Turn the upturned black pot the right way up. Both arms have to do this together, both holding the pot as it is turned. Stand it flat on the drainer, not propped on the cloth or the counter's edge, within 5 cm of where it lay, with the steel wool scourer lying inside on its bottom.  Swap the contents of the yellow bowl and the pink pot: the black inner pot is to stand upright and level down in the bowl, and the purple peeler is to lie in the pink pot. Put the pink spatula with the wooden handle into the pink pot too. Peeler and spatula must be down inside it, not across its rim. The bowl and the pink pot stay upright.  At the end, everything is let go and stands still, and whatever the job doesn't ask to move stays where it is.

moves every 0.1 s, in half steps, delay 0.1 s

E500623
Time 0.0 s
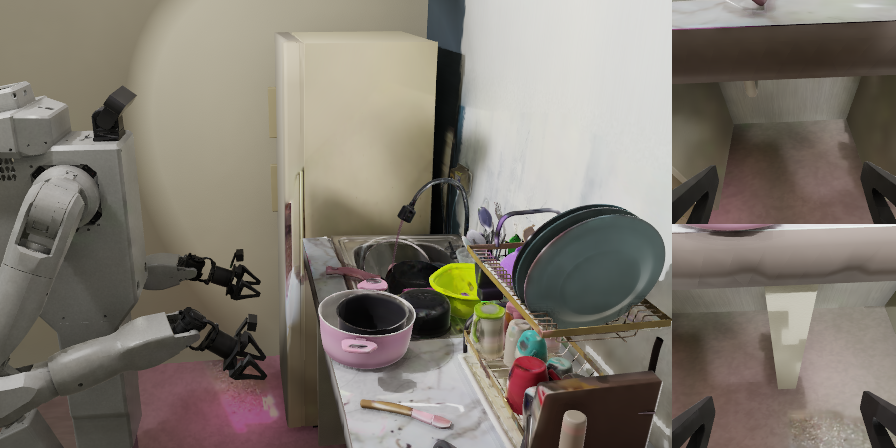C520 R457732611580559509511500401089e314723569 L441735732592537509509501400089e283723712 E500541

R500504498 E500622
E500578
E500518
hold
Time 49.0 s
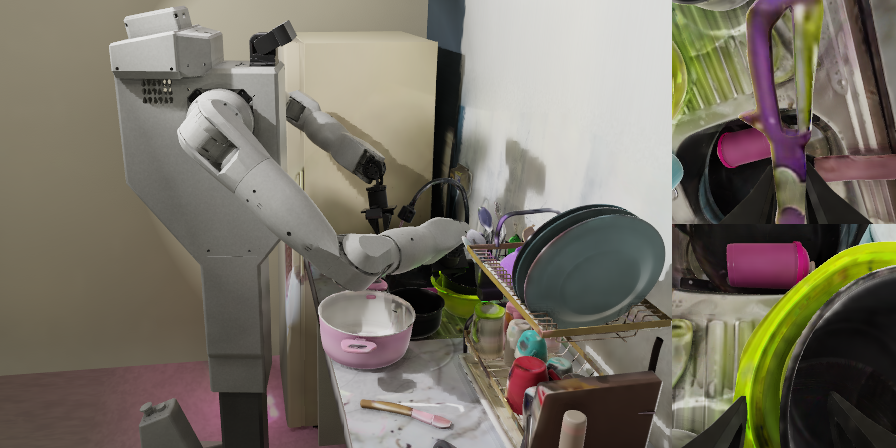C520 R580709697500582558599493510051e508652585 L537690723513597480403517519018e465611817 E500562

R502498498
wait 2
R500478492
R500458486
R500450480
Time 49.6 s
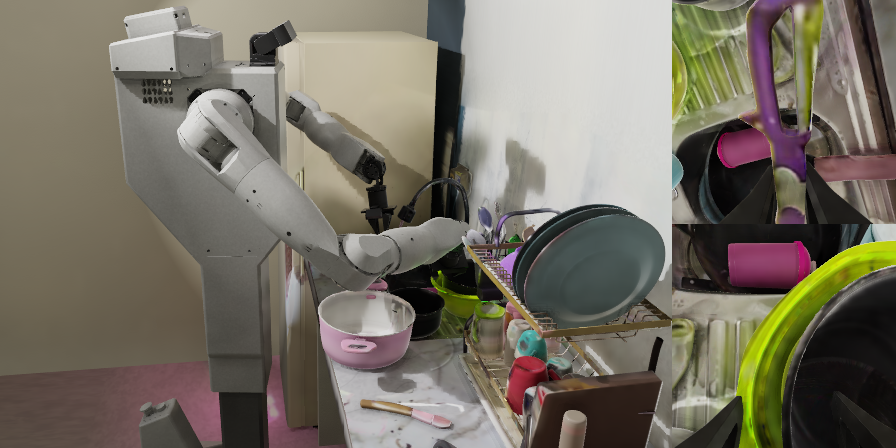C520 R579708697499582558599493511054e508652585 L537690723513597480403517519018e465611817 E500562

R508446478
R503444470494500492500
R493444462490500486500
R485444450484498478500
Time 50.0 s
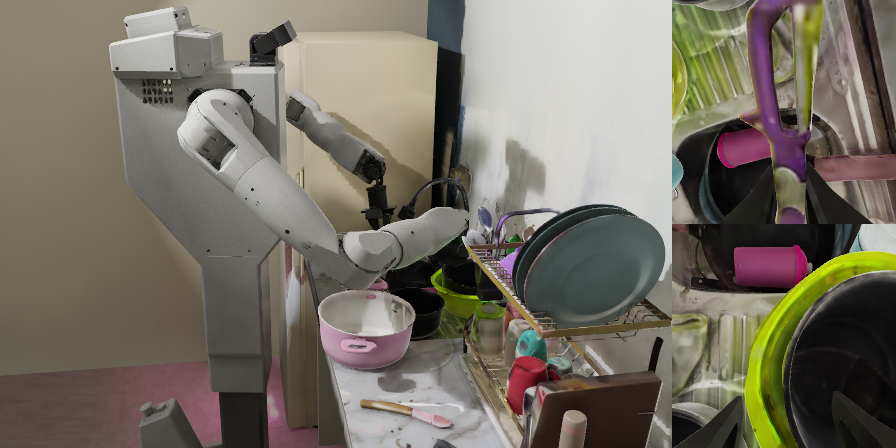C520 R579698692501583556599491511054e509648578 L537690723513597480403517519018e465611817 E500562

R479452440477498472500
R483468456484498480500
R483470454488496486500
R477474444486494484500
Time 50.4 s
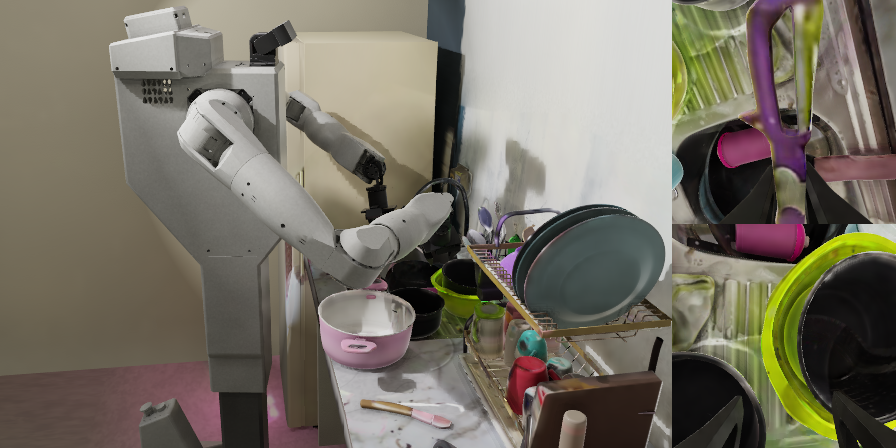C520 R575691684512588546597479514054e508643569 L537690723513597480403517519018e465611817 E500562

R475474447488494484500
R477480438492490494500
R475486433496484502500
R470488427496480506500
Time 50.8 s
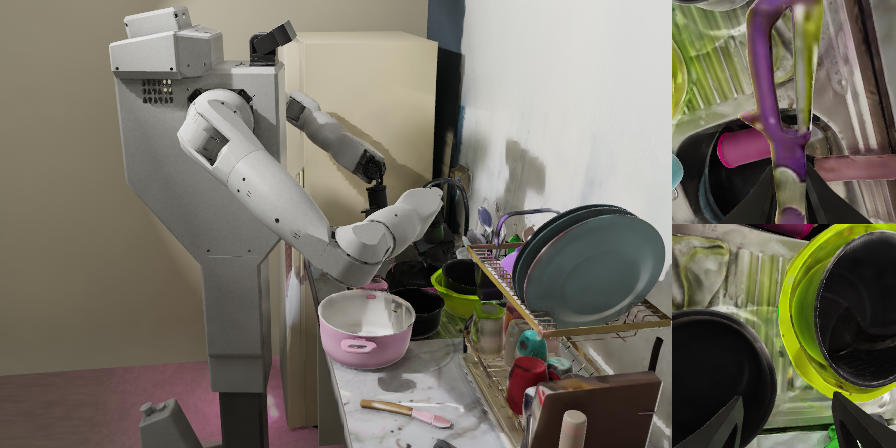C520 R569687674516590541594473523054e506638558 L537690723513597480403517519018e465611817 E500562

R483492444496488504500
R483494448498490502500 L495496470500504502490
R471492449498484502500 L493496442502510504490
R461494435496480506500 L490494422502512502490
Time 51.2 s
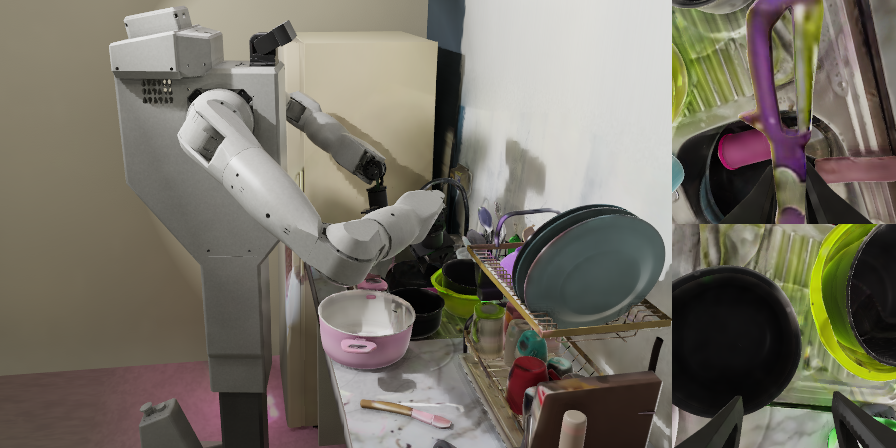C520 R566687664510591540592476532054e502634550 L537690722513597480403517519018e466612817 E500562

R481496446496490504500 L497492442500508500490
R485494446498490502500 L497490444500508500490
R473492445498484504500 L495492442504510502490
R464492433498480506500 L494492426502512502490
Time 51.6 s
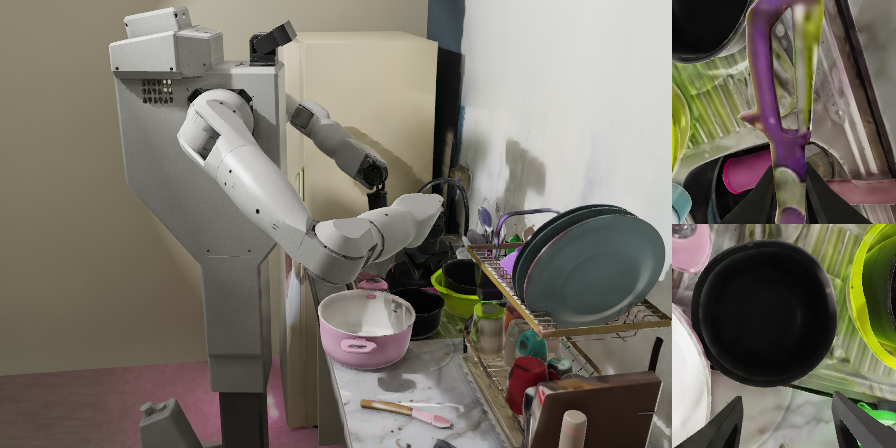C520 R560687653503592539589480542054e498630542 L536691710509598481404514526018e474618811 E500562

R481496446498490502500 L497490442500510500490
R485496446498490502500 L499490446500508500490e533528467
R475498441496484504500 L497492442504508500490e537532461
R470496431496480506500 L492494426502510502490
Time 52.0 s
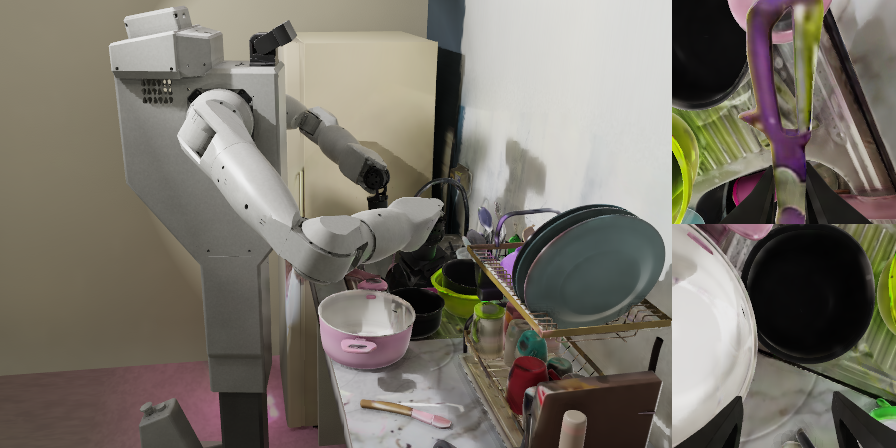C520 R553686641494592538583483553054e491625534 L535690698507598482407512533018e484623804 E500562

R485496446498488504500e471488475 L487498440500510504490
R489496446498490502500e471490477 L493494446500508502490
R483500442498486504500 L501490444502508500490
R474506427496482506500 L498490430504510500490
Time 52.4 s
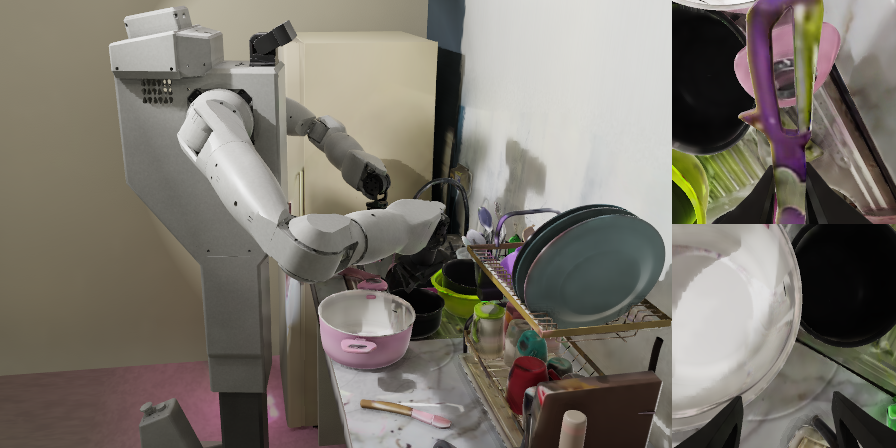C520 R550686630488593535577486562054e486622529 L532691686503599483409510539018e491629796 E500562

R485504444498490504500 L495490442500508500490
R489502444498492504500 L497490444500508500490e529524453
R487502436498490504500 L497492444504508502490e531526447
R486504426498488504500 L494496428502510502490
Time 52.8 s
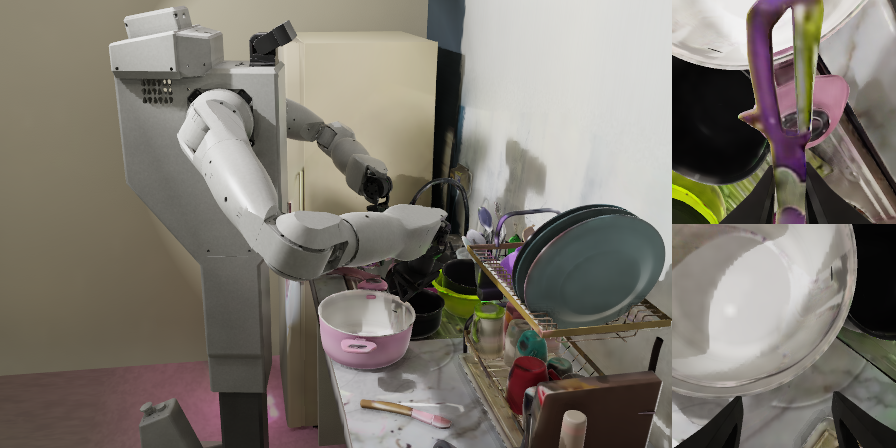C520 R546687619482593533571489570054e481619524 L532690675502599485411509545018e499633787 E500562

R493502442498494504500 L487496440500508502490
R495504442496494504500 L491494446502508502490
R493504438498490504500 L499492442502508500490
R490506426498488504500 L502490428502510500490e536516431
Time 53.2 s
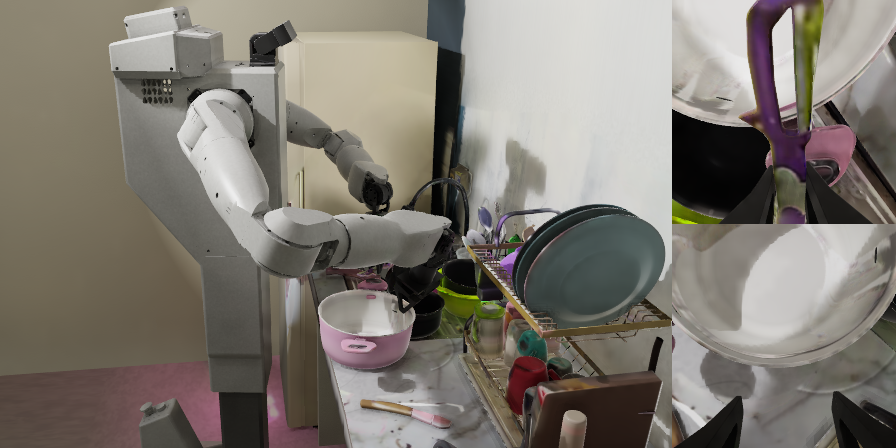C520 R544688607477593530566492575054e476616521 L529691664498599487414505550018e505637777 E500562

R497502442498494504500 L495490444500508500490e523516447
R499504442498494504500 L491492444500508502490
R497506438498490504500 L491496442502510504490
R496508426498488504500 L492498430504510504490
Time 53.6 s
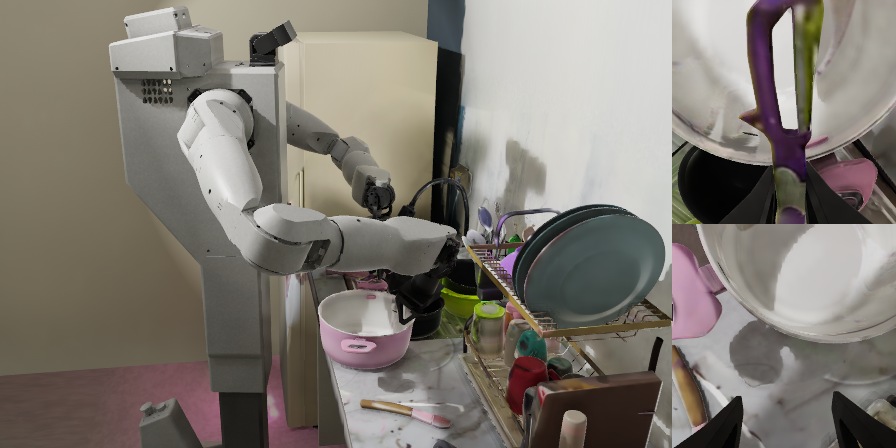C520 R543689595472592527560495580054e472614518 L528691653497599488417504555018e511640766 E500562

R499502444498494504500 L495488444502508500490
R501502444498494504500 L497488446502508498490
R499506436498490504500 L497494442502510500490
R498508428498488504500 L496498430502510502490
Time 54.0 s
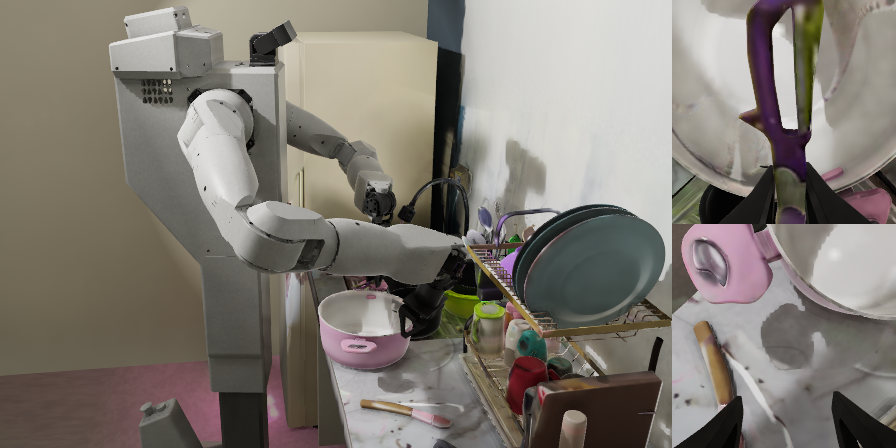C520 R542691583468592524555497584054e470612516 L526691641495599490420502560018e516640754 E500562

R499504446498494502500 L493492446500508502490
R499510448498492502500 L495510460502506500490
R497520440496486504500 L499530468502506500490
R496528432496484506500 L497544466502506502490
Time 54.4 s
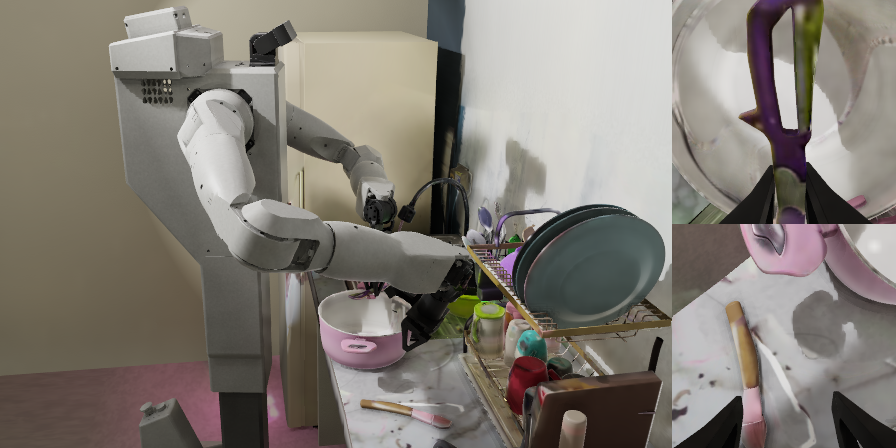C520 R541693572464591520548499588054e468611515 L525693631493599491424500565018e519642744 E500562

R499518456498492504500 L495524474
R499530472498498496500 L492538488e494512486
R495550474496498490500 L498556496
R487548476496498494500 L500554502
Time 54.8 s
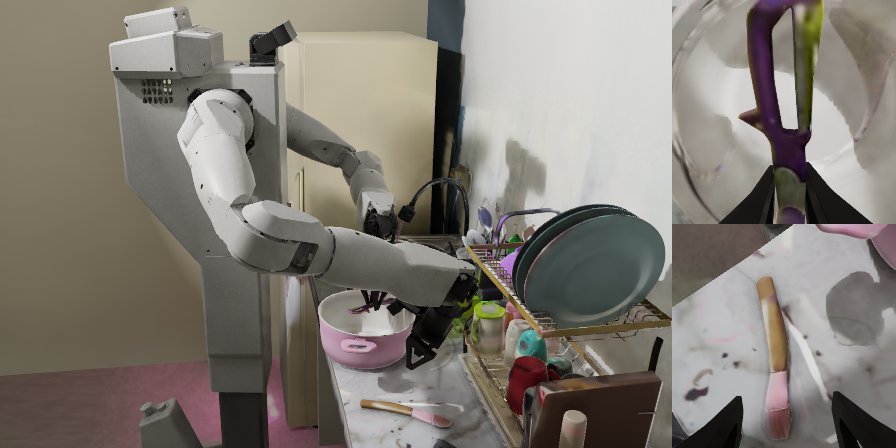C520 R542699562465592516543501590054e467612515 L525701627493599491425501567018e518645739 E500562

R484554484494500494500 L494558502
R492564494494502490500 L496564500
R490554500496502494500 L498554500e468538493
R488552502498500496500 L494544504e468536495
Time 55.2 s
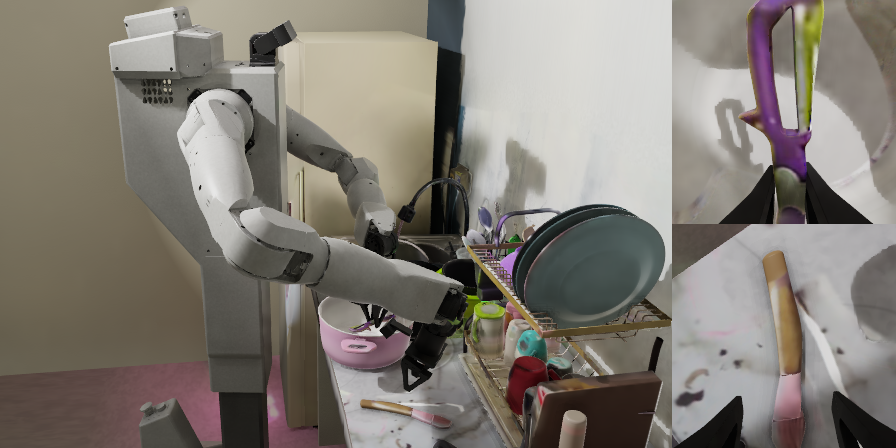C520 R541711559470595512543502590054e465615515 L526713627493599492425500566018e514650739 E500562

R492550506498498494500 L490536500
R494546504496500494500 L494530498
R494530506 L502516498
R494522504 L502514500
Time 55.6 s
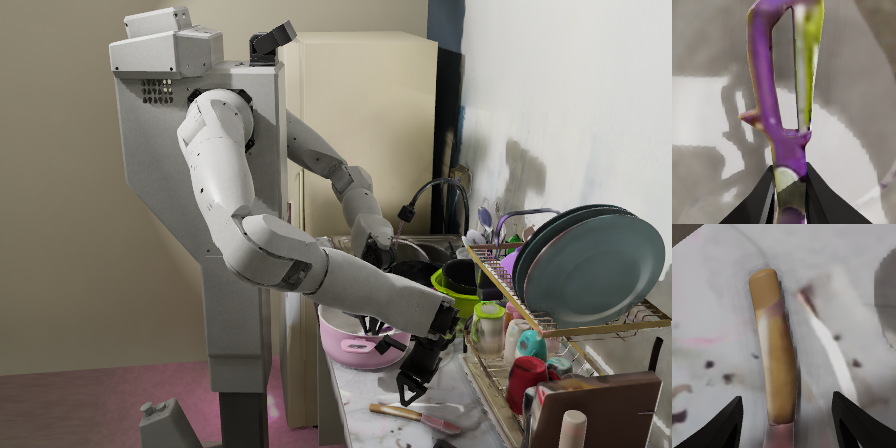C520 R540720560474596510543502590054e465618516 L524721628492599492425499566018e509655738 E500562

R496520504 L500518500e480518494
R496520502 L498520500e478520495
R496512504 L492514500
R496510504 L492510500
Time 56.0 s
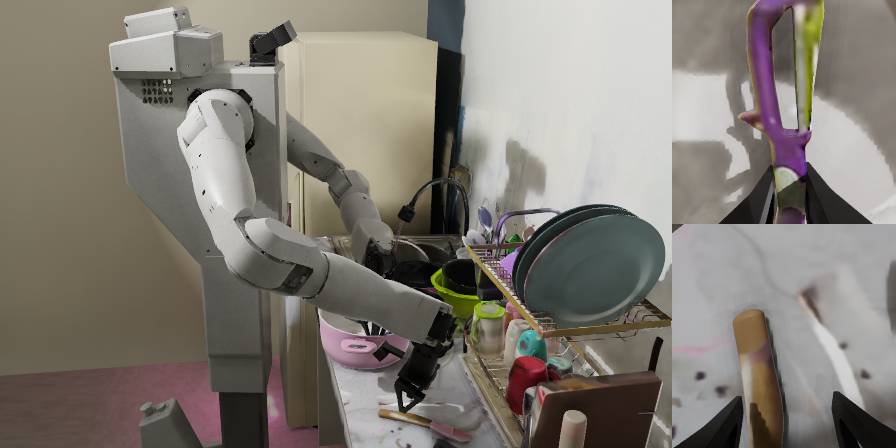C520 R539724560474596510543502590054e465620517 L525725628493599492425500566018e507658737 E500562

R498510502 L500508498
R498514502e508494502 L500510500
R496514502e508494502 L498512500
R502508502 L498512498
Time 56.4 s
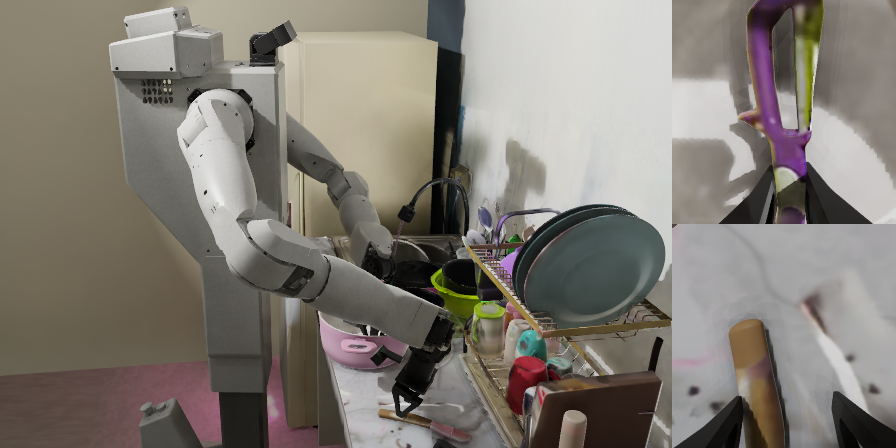C520 R538726560474596510543503590054e466620518 L525727628492599492425499566018e506659737 E500562

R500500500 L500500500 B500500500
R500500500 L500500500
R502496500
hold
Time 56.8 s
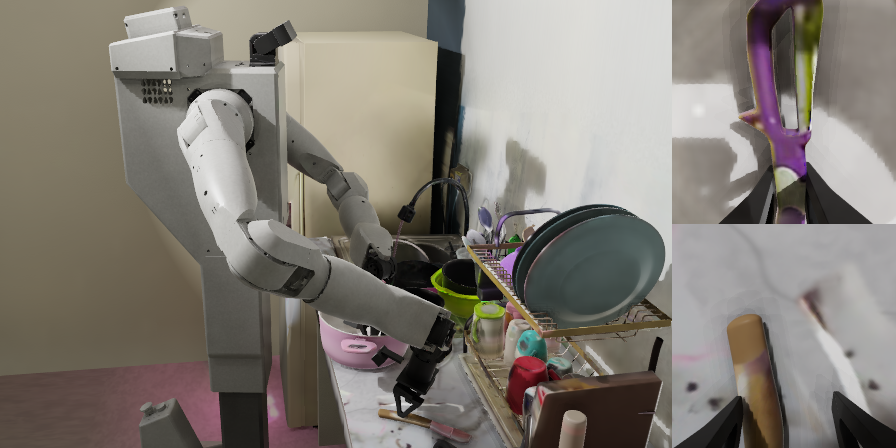C520 R539727560474596510543502590054e466620518 L525728627492599492425500566018e506659737 E500562

hold
R504482498
R508466494
R520470484500498498500
R531480471500494496500
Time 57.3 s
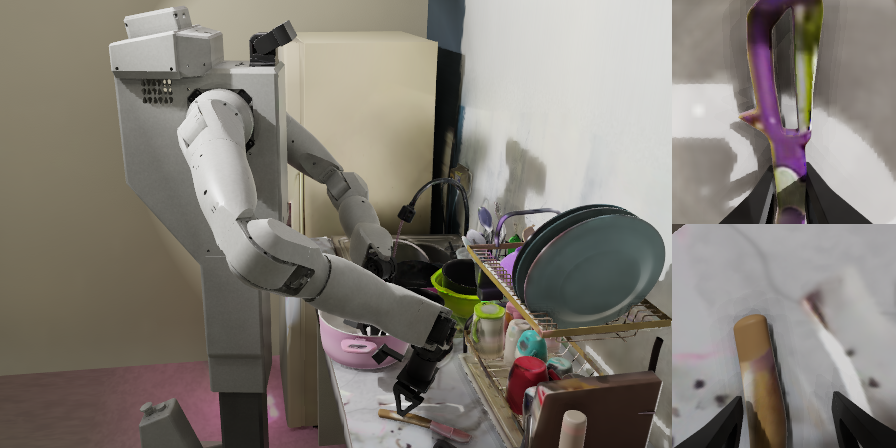C520 R539724560473596510543503590054e466620518 L525728627492599492425500566018e506659737 E500562

R533490467500494498500
R529496469500496500500
R520496488
R516504496502496498500
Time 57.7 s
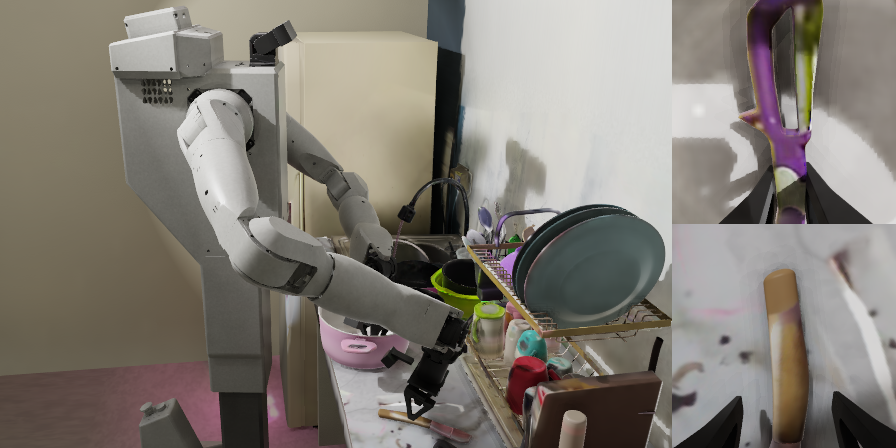C520 R543723553473596508540503592054e467619518 L525728627492599492425500566018e506659737 E500562

R512510494
R508512496
R504512498e512492504
R500514502e512490502
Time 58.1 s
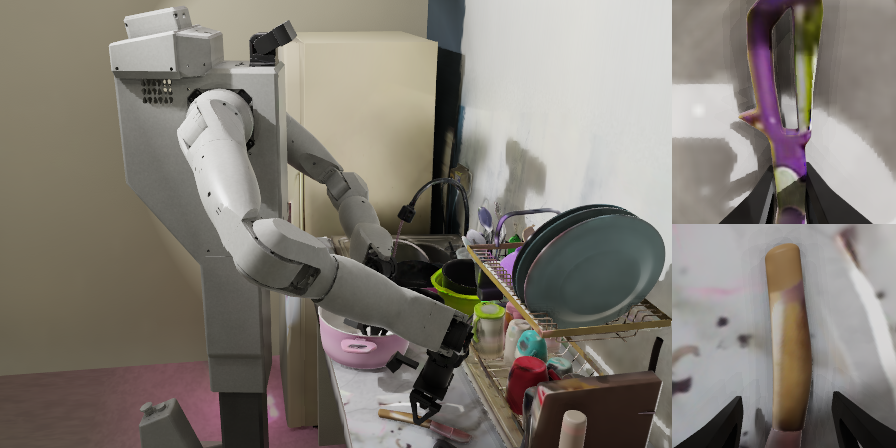C520 R546725552474596509539502592054e469620519 L525728627492599492425500566018e506659737 E500562

R504504500
R514496504
R508504504
R502506502
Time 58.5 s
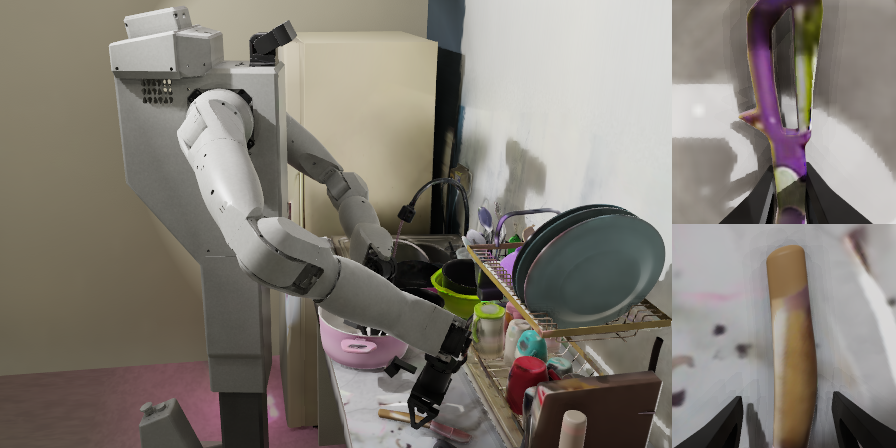C520 R545728552473596509538502592054e470620519 L525728627492599492425500566018e506659737 E500562

hold
hold
hold
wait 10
R500496500500500500460 L500496500500500500523
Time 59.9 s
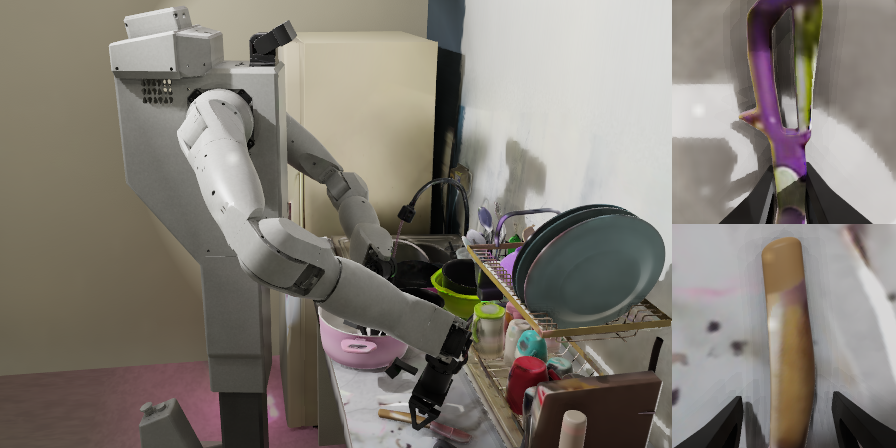C520 R545728552474596509538502592054e471620520 L525728627492599492425500566018e506659737 E500562

R500496500500500500460 L500496500500500500523
R500498500500500500460 L500496500500500500520
R500498500500500500476 L502492498
R500496500500500500476 L504490498
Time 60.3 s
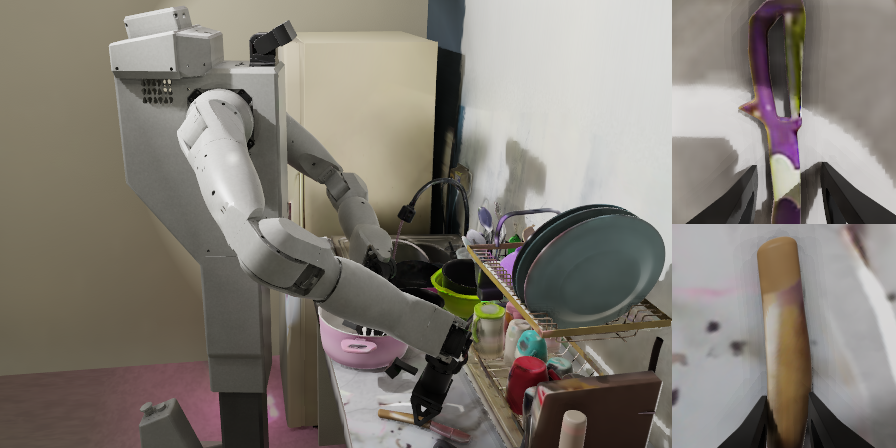C520 R545728552474596509538502592024e470620520 L524729628492599492425499566039e506660737 E500562

R500496500500500500476 L502490498
L502492498
L502494500
L502494500
L502480498
L500464498
R500478500 L502444498
R500458500 L506434500
